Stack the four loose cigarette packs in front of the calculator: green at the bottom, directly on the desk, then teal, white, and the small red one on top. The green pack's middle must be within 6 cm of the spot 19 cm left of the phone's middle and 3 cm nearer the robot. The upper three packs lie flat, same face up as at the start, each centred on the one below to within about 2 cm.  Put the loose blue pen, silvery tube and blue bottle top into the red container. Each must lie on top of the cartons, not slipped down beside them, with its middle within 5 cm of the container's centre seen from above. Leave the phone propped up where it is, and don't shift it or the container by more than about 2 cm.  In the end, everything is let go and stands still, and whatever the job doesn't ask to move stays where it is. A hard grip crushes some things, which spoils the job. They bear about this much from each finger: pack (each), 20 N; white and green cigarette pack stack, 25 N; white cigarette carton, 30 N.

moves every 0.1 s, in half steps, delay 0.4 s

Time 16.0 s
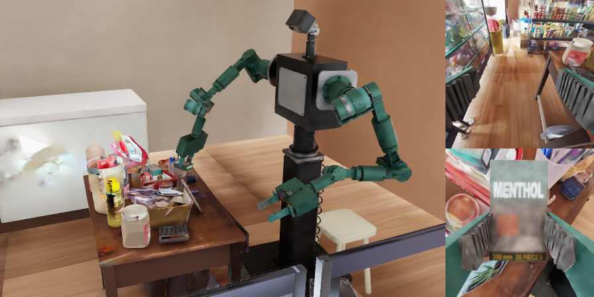C520 R454689721466591524558500582049e479629771 L536674573412535469466498594080e669656621

R567438442500466500500
R539466465500480500500
R510492491
hold
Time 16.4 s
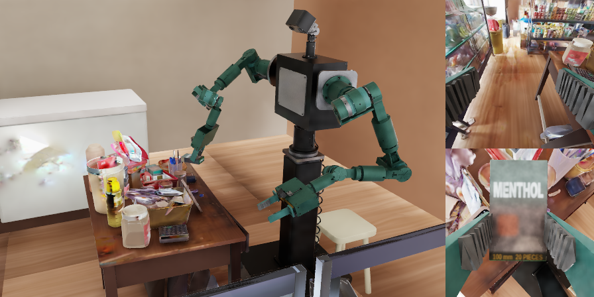C520 R469676708461591514535500594049e483624762 L536674573412535469466498594080e669656621

hold
hold
R500502500e499502502
R500506494499494497500e501504503
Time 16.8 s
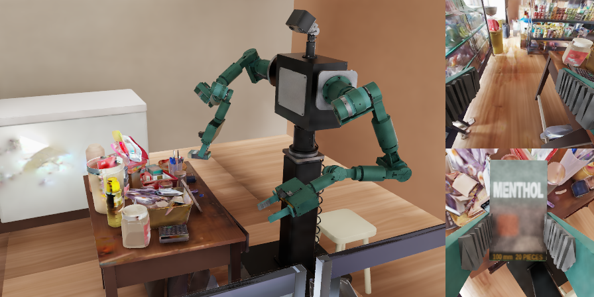C520 R476670701460591509523501597049e485620756 L536674573412535469466498594080e669656621

R503514486500488494500e502506501
R506522479502484494500e507508498
R510528474501478492500e509512499
R512534468502472490500e508514501
R511540464502470490500e511516500
R513544460500466489500e513518500
R515548459499462491500e512520502
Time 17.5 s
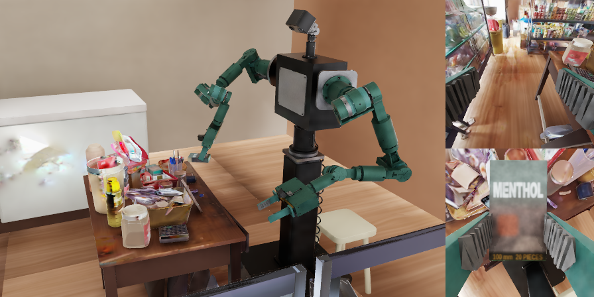C520 R476673698462592506513498599049e486621757 L536674573412535469466498594080e669656621

R518550458499460491500e515520501
R519552456499458491500e517522500
R519552456496458492500e519522501
R521554456496456494500e519522501
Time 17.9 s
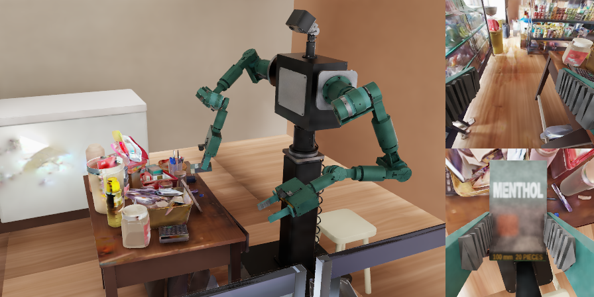C520 R478682690469595498487497599049e488625757 L536674573412535469466498594080e669656621

R521554456495456496500e519522501
R521554456494456498500e522522499
R519552460494458498500e521520501
R522550463494458500500e519520501
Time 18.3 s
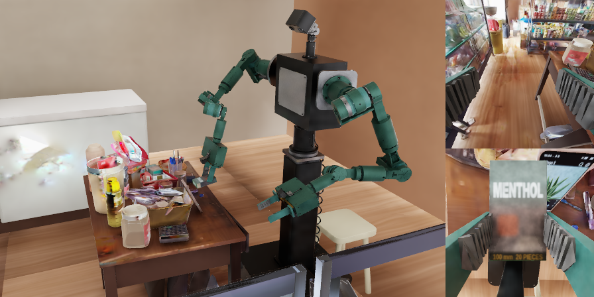C520 R482693680477596488454500589049e492629757 L536674573412535469466498594080e669656621

R521548465493460502500e518520503
R520548469492462504500e518520503
R519544473492464505500e518520504
R517540477492468505500e518518503
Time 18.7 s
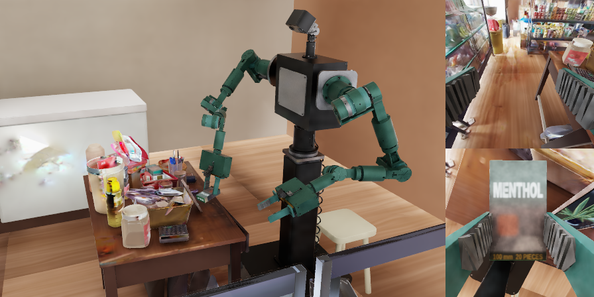C520 R486705671484596477427504568049e496634757 L536674573412535469466498594080e669656621

R517538478493470506500e516514502
R515534482494474504500e515512499
R512528485494478504500e515512501
R511524489496480505500e512510502
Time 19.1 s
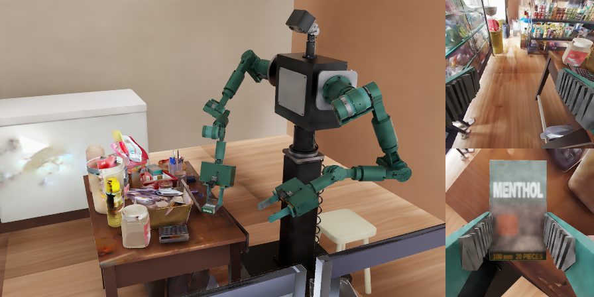C520 R490715664488594468410504543049e500638758 L536674573412535469466498594080e669656621

R510518491496484505500e508506501
R507512492497490503500e506506502
R504508495e504504500
Re502502501
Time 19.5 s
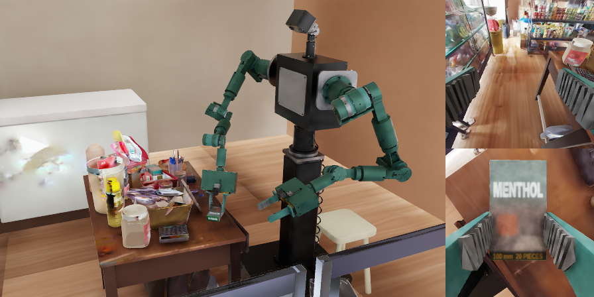C520 R493722660492592462403501524049e503641758 L536674573412535469466498594080e669656621

hold
hold
hold
hold
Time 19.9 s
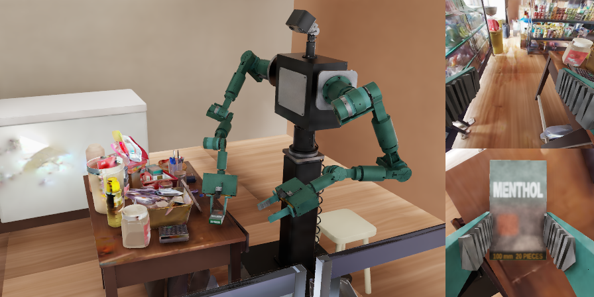C520 R494724659492591460402500518049e504642758 L536674573412535469466498594080e669656621

R500512500
R499524502
R500526500
R501518498
R501514498
R500516500
R500512500
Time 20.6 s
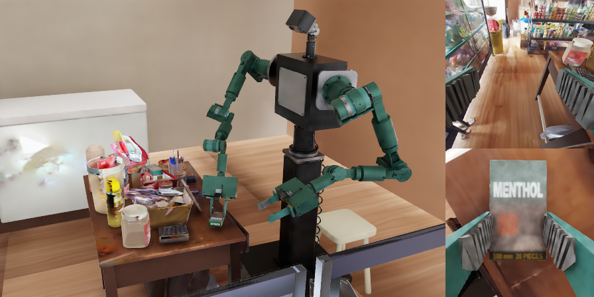C520 R494727659492591460402500518049e505642758 L536674573412535469466498594080e669656621

R500506500
R500502500499500502522
R502500501499500502522
R502500501500500500513
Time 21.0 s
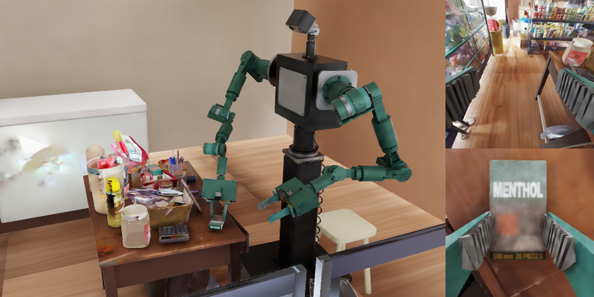C520 R494731659492591460402500518049e506641756 L536674573412535469466498594080e669656621

R500500500
R500472500
R500446500
R482436525500490500500
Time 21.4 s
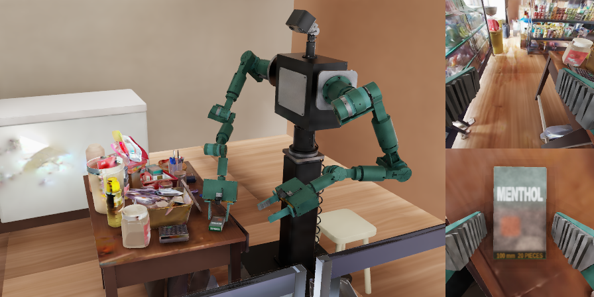C520 R494731658492591459402499518070e507642757 L536674573412535469466498594080e669656621

R466430551502482501500e426500560
R454434566503482503500e420492566
R450438571503480503500
R449442573503478503500
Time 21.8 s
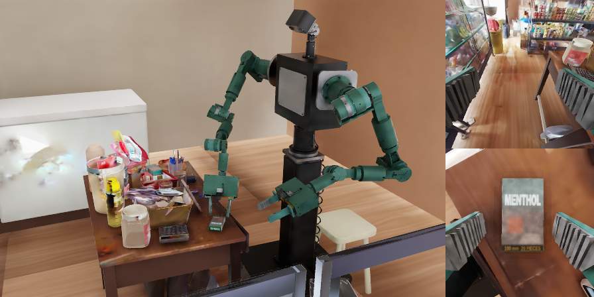C520 R495723659493591459401500516071e503642760 L536674573412535469466498594080e669656621

R450440571503478503500
R452438572503478503500
R452438572503480503500
R450438571503480503500
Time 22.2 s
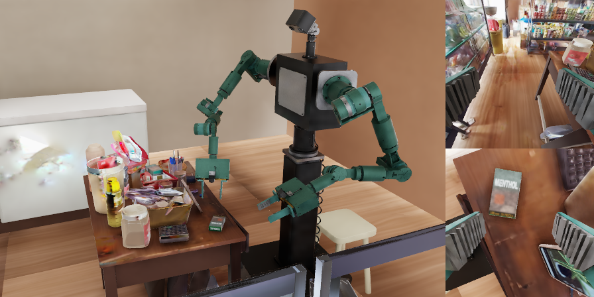C520 R486709673498592460400498501071e488641773 L536674573412535469466498594080e669656621

R452438572503478503500
R472464541502488501500
R492492510
hold
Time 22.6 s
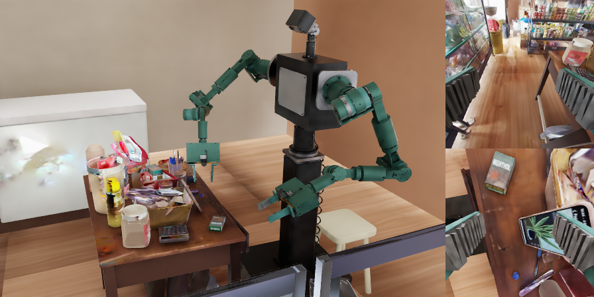C520 R476696688502593462402496483071e476635785 L536674573412535469466498594080e669656621

hold
hold
R494500500e500500500
R480500503501500503500e498496499
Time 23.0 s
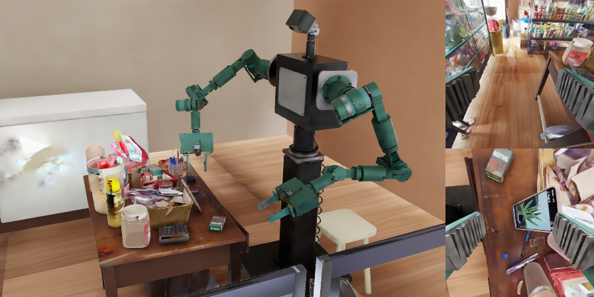C520 R470689695504593463403495476071e470631792 L536674573412535469466498594080e669656621

R459500506502498505500e496494500
R440500512504496506500e494492500
R425500517504496508500e493488502
R417500522504494508500e490486503
R410498530504492506500e489484500
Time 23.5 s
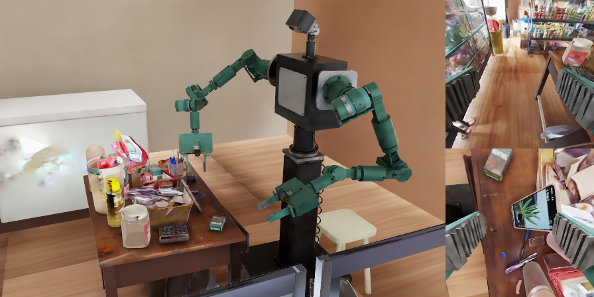C520 R468690695504593464403494475071e470630792 L536674573412535469466498594080e669656621

R406496535507492505500e489482500
R407498542507492505500e487480500
R412498548503490503500e488480504
R418498553504490501500e488480504
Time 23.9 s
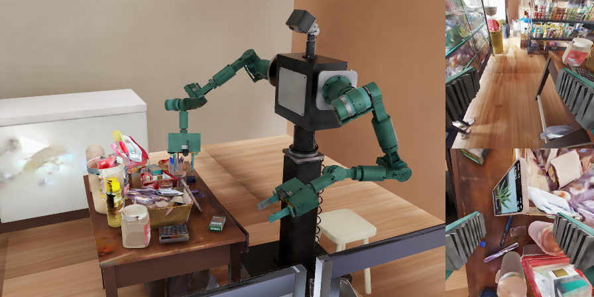C520 R451690700500594467405490470071e468628792 L536674573412535469466498594080e669656621

R427498554504488500500e489478500
R437500555501488496500e489478500
R448500553500488496500e488480504
R458500550500486496500e490480503
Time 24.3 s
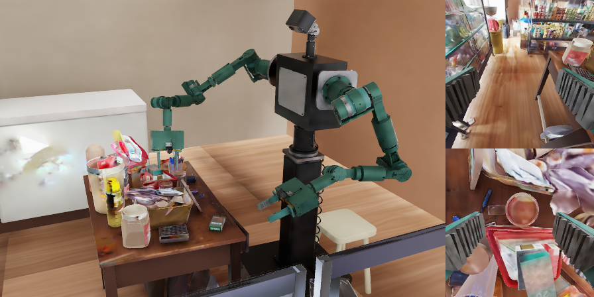C520 R432690710500596471408488462071e466624792 L536674573412535469466498594080e669656621

R466500545500488496500e491480501
R475502538498490495500e492484504
R484502532495490496500e494488504
R488500526497492497500e493490506
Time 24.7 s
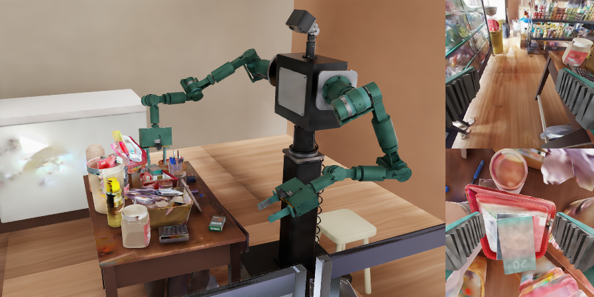C520 R419690721505596473413490452071e464620793 L536674573412535469466498594080e669656621

R493500519499494497500e496490500
R497500509e497496501
Re499498502
hold
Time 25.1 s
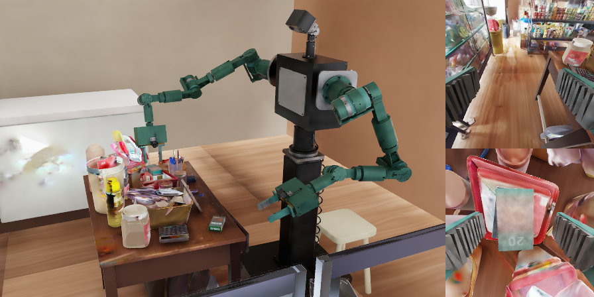C520 R414691730510595472417492445071e462616793 L536674573412535469466498594080e669656621

hold
hold
hold
R500512500
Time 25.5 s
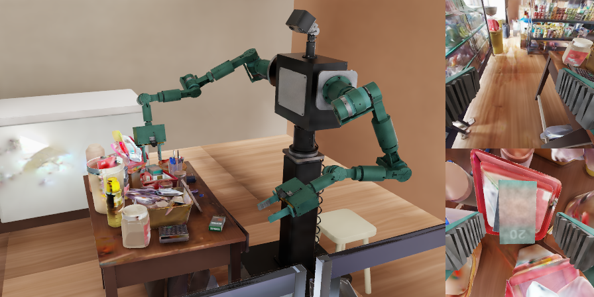C520 R413691731511595471418493443071e461615793 L536674573412535469466498594080e669656621

R497524501497500501500
R495526502
R497520501499502502500
R498520499
R500526500
R502516501
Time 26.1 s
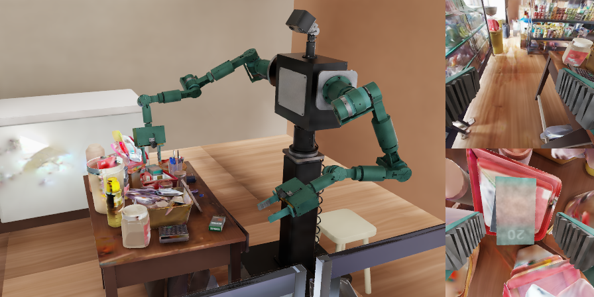C520 R412693731511595470418492443071e462616793 L536674573412535469466498594080e669656621

R500508500500500500495
R500512500500500500495
R500510500500500500492
R500506500500500500492
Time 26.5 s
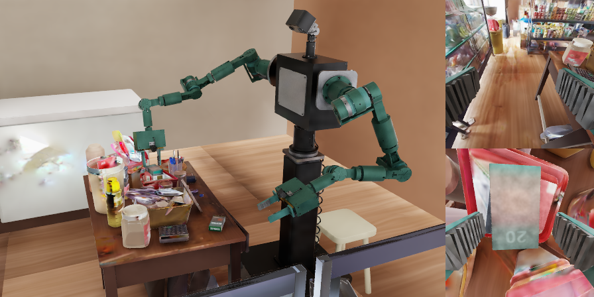C520 R412698732510595470418491444071e462617793 L536674573412535469466498594080e669656621

R501504498500500500492
R501502498500500500492
R498500499500500500492
R498500499500500500492
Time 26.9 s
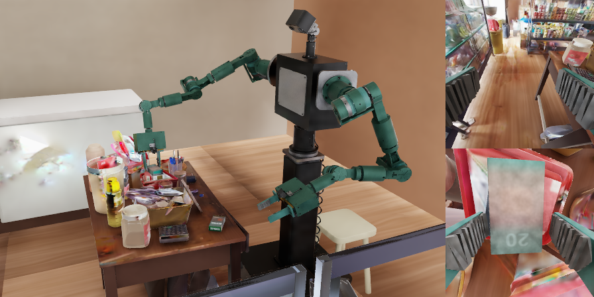C520 R412700732510595470418491444063e463618792 L536674573412535469466498594080e669656621

R502500501500500500492
R500500500500500500493
hold
hold
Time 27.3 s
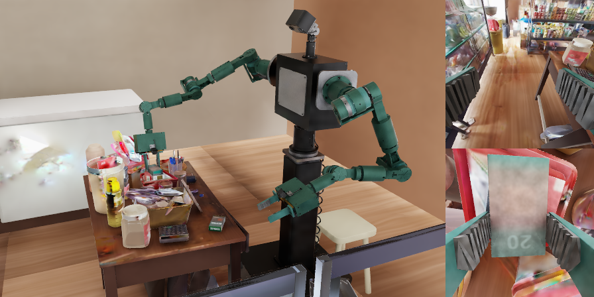C520 R412701732510595470417491444052e463618792 L536674573412535469466498594080e669656621

hold
R500500500500500500506
hold
hold
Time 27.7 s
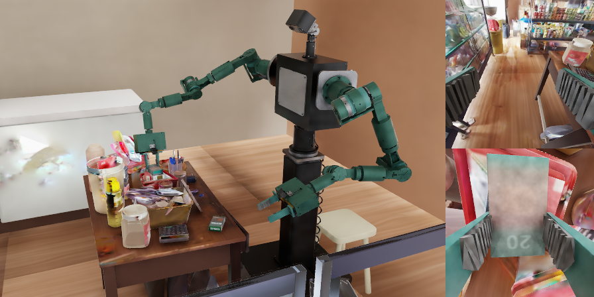C520 R412701732510595470417491444048e463617792 L536674573412535469466498594080e669656621

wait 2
R500494500
R500488500
R500472500
R499458502
R528450487500508500500
R555446472500514500500
R567448469500512500500
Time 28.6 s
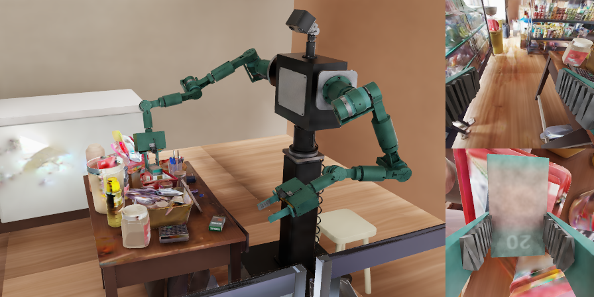C520 R412699731510595470418491444048e463618793 L536674573412535469466498594080e669656621

R569452470501514498500
R569452470501516498500
R569450468500516500500
R568450466500514500500
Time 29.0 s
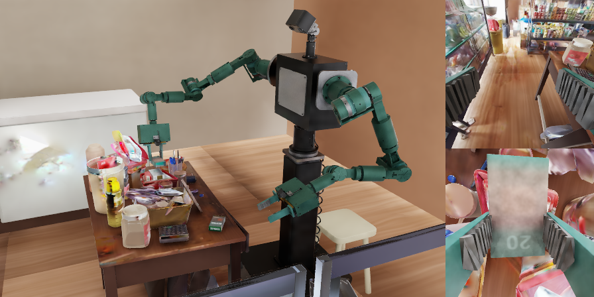C520 R420687727508595469414491451048e463622799 L536674573412535469466498594080e669656621

R568450466500514500500
R568448466500516500500
R568448466501516498500
R568450466501514498500
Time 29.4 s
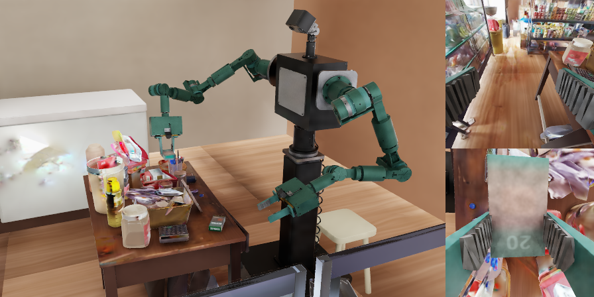C520 R434675720504595468408491462048e465626801 L536674573412535469466498594080e669656621

R568448466500514500500
R539470480500508500500
R508494495
hold
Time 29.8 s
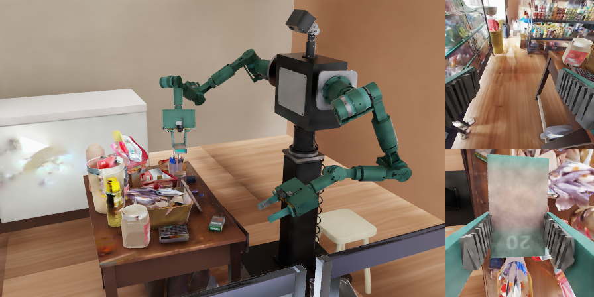C520 R450665713502595468404493474048e466627795 L536674573412535469466498594080e669656621

hold
hold
hold
R503504493498502499500e503502497
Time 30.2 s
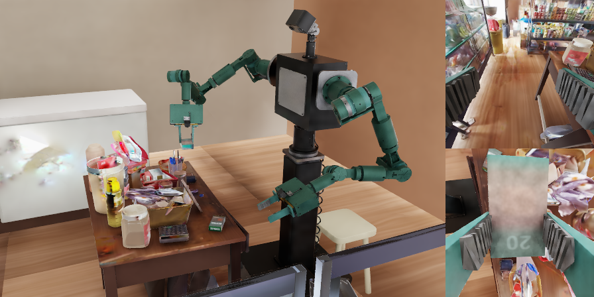C520 R457659709500595468403493479048e467626790 L536674573412535469466498594080e669656621

R509522469498506495500e511508483
R520546441499512491500e520512465
R533568418500518489500e530514447
R545586403502522490500e539518436
R556600395503522491500e549518426
R566610397503522493500e558516425
R576616405503522497500e564514426
